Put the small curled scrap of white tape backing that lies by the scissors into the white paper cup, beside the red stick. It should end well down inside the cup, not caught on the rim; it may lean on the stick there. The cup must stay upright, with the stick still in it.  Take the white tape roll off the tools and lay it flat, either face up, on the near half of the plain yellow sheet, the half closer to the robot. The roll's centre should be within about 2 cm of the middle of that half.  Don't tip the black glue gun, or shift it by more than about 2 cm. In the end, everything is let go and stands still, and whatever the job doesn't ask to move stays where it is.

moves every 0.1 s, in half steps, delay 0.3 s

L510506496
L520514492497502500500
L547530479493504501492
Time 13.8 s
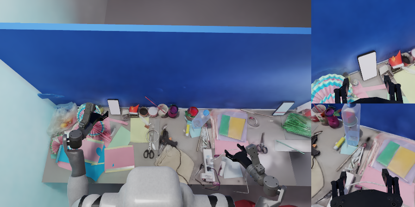C567 R610770299468558575592500540072e591731181 L426771357526556578595499469072e416759230

L565542473490504504492
L585552464489504506488
L591556462489506506491
L597558459487508501488
L592558460486506503491
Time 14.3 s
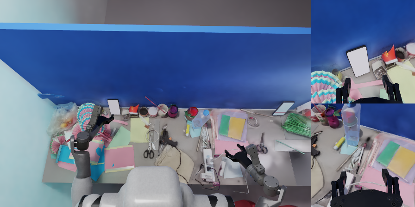C567 R610770299468558575592500540072e591731181 L438779352524562575595501468063e420761228

L594556459487506504488
L595554460489506503491
L594556459487506504488
L594558459487506504491
L595558460486506503488
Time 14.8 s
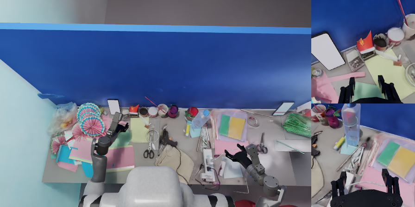C567 R610770299468558575592500540072e591731181 L461794342525571566593501464045e430764224

L594560459486506503492
L587554463489506503489
L581550463489504503492
L557534475491504503494
L538522482494504500500e506502506
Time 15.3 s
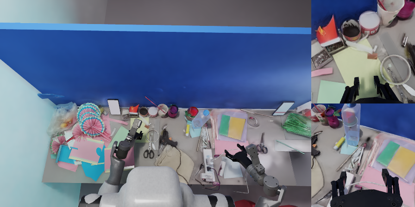C567 R610770299468558575592500540072e591731181 L483808332524579557591501460028e441765222

L514510495e494500506
L504504499
hold
hold
hold
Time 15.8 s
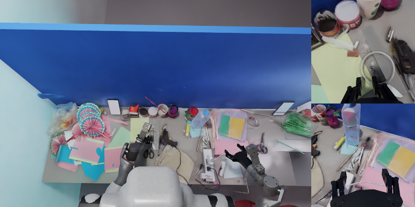C567 R610770299468558575592500540072e591731181 L491813328525581553591500458023e445766222

L500518511
L500532520
L496536518
L496528515
L498522513
L501516513
L504514510e487502518
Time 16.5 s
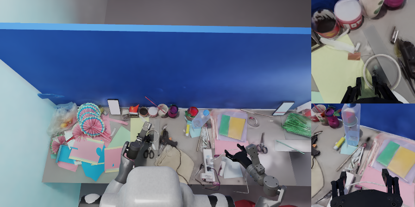C567 R610770299468558575592500540072e591731181 L491820332525581553591500458023e445766224

L503506506e483500514
L499508504
L503510506
L504512507
L506510509
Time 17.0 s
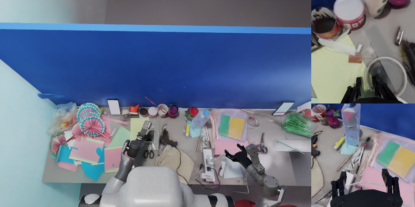C567 R610770299468558575592500540072e591731181 L491823334525581553591500458023e443767228

L504504504500500500477e491500511
L503500500500500500477e490500507
L499500501501500501488
hold
hold
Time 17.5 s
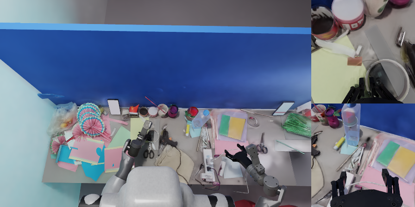C567 R610770299468558575592500540072e591731181 L492825335524581553591500458004e443767229

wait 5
L500474500
L497446500
L470448504
L441468505
L441486502
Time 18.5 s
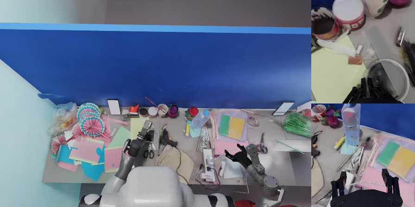C567 R610770299468558575592500540072e591731181 L492820334524582552591500458004e441767229

L443496502
L442504501e448490498
L438506502e448488498
L452502502
L473512501
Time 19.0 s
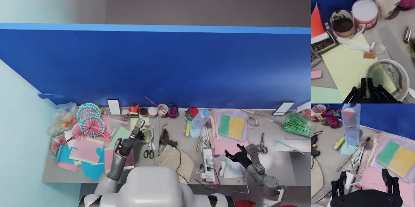C567 R610770299468558575592500540072e591731181 L479817335525581553591499458004e433765228

L487522501
L493524498
L493520498
L496514499
L496514499
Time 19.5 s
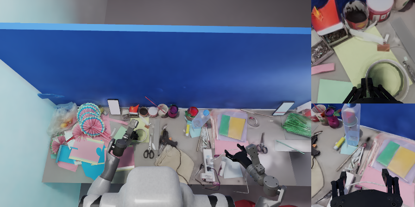C567 R610770299468558575592500540072e591731181 L472820335524581553591500458004e427764227

L499514499
L499514499
L499514499
L499508501500500500515
L500502500500500500515
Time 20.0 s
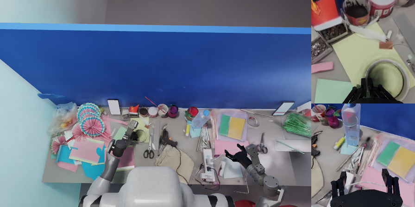C567 R610770299468558575592500540072e591731181 L471824335524581553591500458004e427764227

L500498500500500500512
Le491498506
Le491498506
L499498504
hold
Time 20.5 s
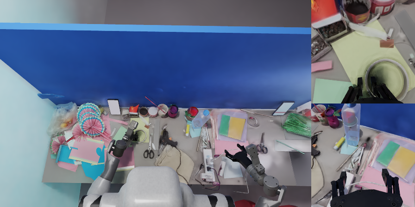C567 R610770299468558575592500540072e591731181 L471825335524581553591500459018e427764227

hold
hold
hold
hold
hold
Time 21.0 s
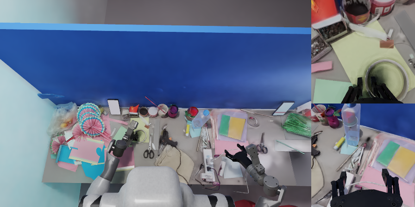C567 R610770299468558575592500540072e591731181 L471825335524581553591500458018e426763227

R489504503499498499500 L500492500
R477508505 L500484500
R448520512494492497495 L499462501
R425530515492488497495 L496446501
R405532520492486494492 L480440505
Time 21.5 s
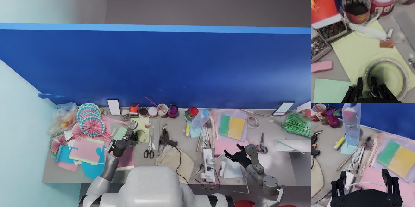C567 R608771300468559574592500540072e592732181 L471824335524581553591500458018e425763228

R399534523492486494494 L463442508
R392532524490484496492 L446452511
R396534523490484496494 L440460511
R395532521492482494492 L433466509
R395534518492484494495 L433466509e445472506
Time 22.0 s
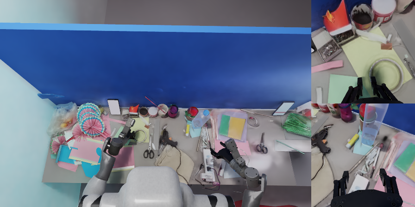C567 R586780304464567565587499549061e594733184 L465811336525581553591500458018e420761228

R392534516492484497492 L438470508e446472505
R391534514492484497494 L440472508
R394534511493494496492 L460478505
R392532510497504497495 L475486502
R390532504497506500492 L490494498
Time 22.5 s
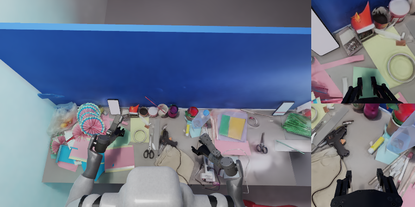C567 R561791308460575553580500560049e597740193 L450803338525581553591500458018e410756229

R390534501496506501494 L496500499
R391536500494506500492 Le484490504
R391538497494506500495 Le482488504
R390538496494506500492
R393540493494508500494
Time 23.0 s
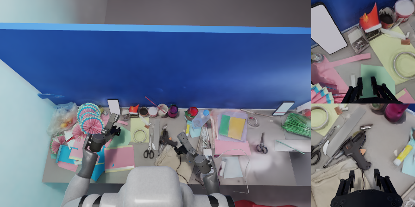C567 R535801309467579552583499555038e586751201 L447801338525581553591500458018e406754229

R400536494494506500493
R408534492494506500500
R435524496 Le482486507
R456516495497502500500 Le479484507
R483508500
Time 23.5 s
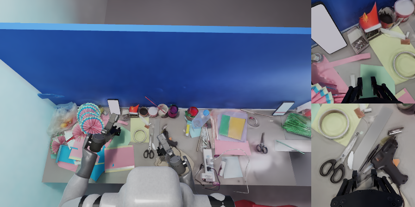C567 R511811309472582551587499549027e567758203 L446801338524581553591500458018e404753230

R492500500
hold
hold
hold
hold
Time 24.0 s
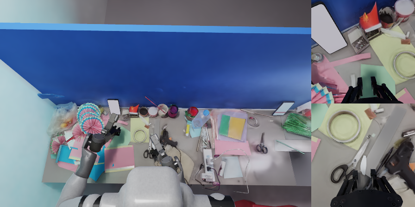C567 R505813308473582550588500548027e560758204 L446801338524581553591500458018e403751230

hold
hold
R500508503
R497516506500502500500
R500512503e503502506 Le499500501
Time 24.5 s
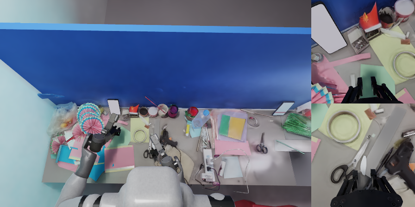C567 R505813308473582550588500548027e560759204 L446801338524581553591500458018e402751230

R500504500e514504509 Le500500503
R498520507500504500500
R496520507e501504510 Le501500501
R499512499e513504510 Le501500501
R498520507501502499500
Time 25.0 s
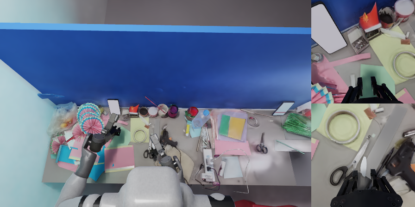C567 R505815309474582551589500546027e560759205 L446801338524581553591500458018e402751230

R496530513
R493528510
R496520513
R497518511e511508523
R498514507e518508521
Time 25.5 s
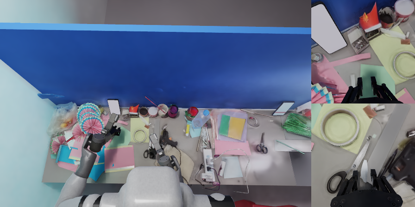C567 R503821311475582551589500545027e560760208 L446801338524581553591500458018e402751230

R500508506
R499504501500500500483
R500502500500500500483
R500502500500500500490
hold
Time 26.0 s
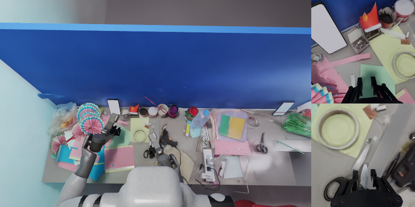C567 R503823313475582551590500544020e561761211 L446801338524581553591500458018e402751230

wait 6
R501492499
R501482499
R501458504
R501442510
R507438538510510504500e497504511
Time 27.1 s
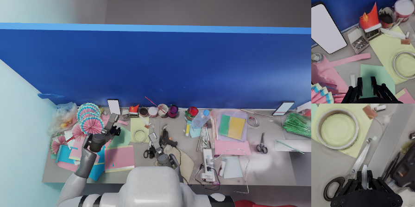C567 R503822313475582551590500544011e561761212 L446801338524581553591500458018e402751230

R515442564520520506500e487502510
R523450578523526506500
R524454585523528506500
R529458587523528506500
R527458585523526506500e490508535
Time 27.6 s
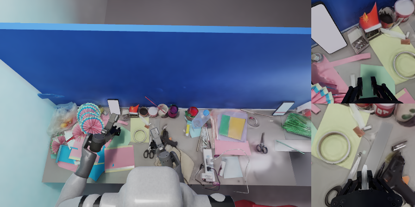C567 R506809324479576562594498533011e559762214 L446801338524581553591500458018e402751230

R529462587524526505500e497510545
R526460589525526503500
R524472591515520504500
R523480595511512503500e500508578
R523488598507506502500e519506591
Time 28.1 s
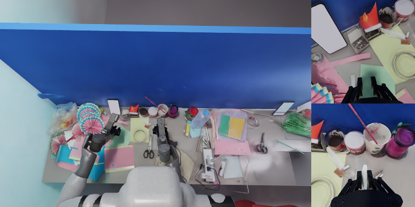C567 R513799346494559580600499508011e554763223 L446801338524581553591500458018e402751230

R521496594
R517496570
R511496543
R503498520e521498527
R500498508e521500516
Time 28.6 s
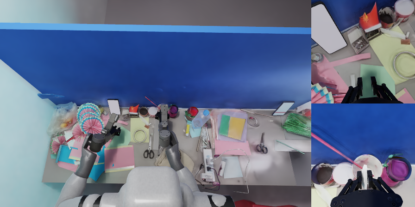C567 R518797368498556583600500503011e553764238 L446801338524581553591500458018e402751230

R501496504
hold
hold
hold
R501502501
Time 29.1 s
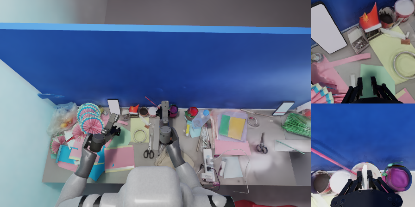C567 R518797370498556583600500503011e556764243 L446801338524581553591500458018e402751230

R504506504
R506518506
R506524509e531498520
R506528506e536498523
R504522504
R500522500
R500522500
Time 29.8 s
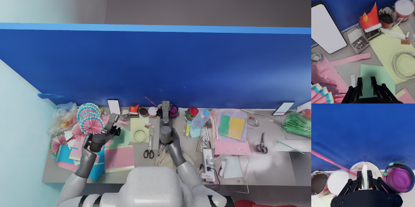C567 R519802372498555583600500502011e559764245 L446801338524581553591500458018e402751230

R500516500e520496514
R497510500e524496516
R500500503
hold
hold
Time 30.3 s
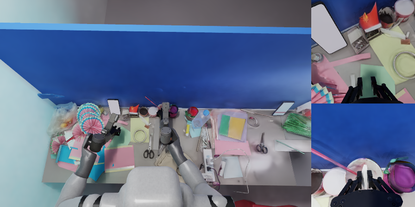C567 R519806372498556583600500502011e562763247 L446801338524581553591500458018e402751230

hold
R500500500500500500509
R500500500500500500509
R500500500500500500506
hold
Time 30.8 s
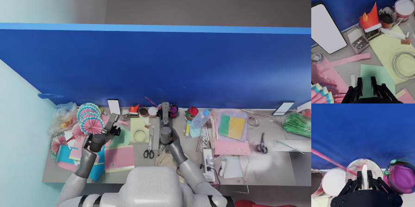C567 R519806372498555583600500503013e563763248 L446801338524581553591500458018e402751230

hold
hold
R501494499
R501486499
R500468494
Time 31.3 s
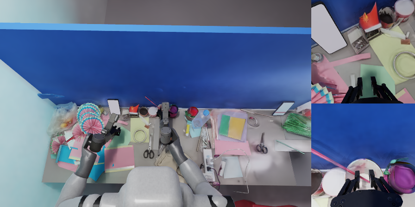C567 R519806372498555583600500503019e563763248 L446801338524581553591500458018e402751230

R503456489
R506446463e527502476
R511444439e535504458
R506460441500500500516
R504476449501500501516
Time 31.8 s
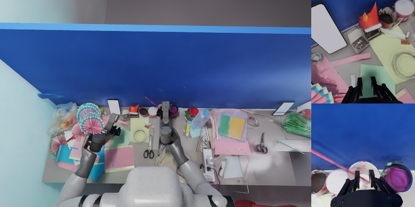C567 R520797368498556583600500502019e565763246 L446801338524581553591500458018e402751230

R503490463501500501514
R503496475500500500506
R503498489
R500500497e508498503
hold
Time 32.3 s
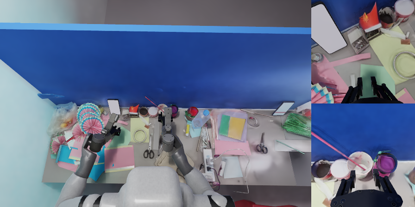C567 R522791357498555584600500502039e570764238 L446801338524581553591500458018e402751230

hold
hold
hold
hold
hold
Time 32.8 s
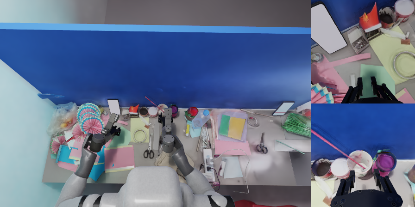C567 R522791357498555584600500502039e571764238 L446801338524581553591500458018e402751230

hold
hold
hold
hold
hold
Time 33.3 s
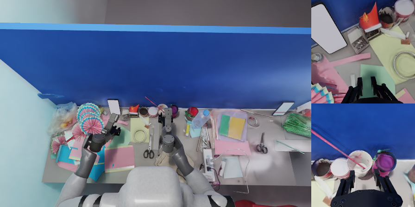C567 R522791357498555584600500502039e571764238 L446801338524581553591500458018e402751230

hold
hold
hold
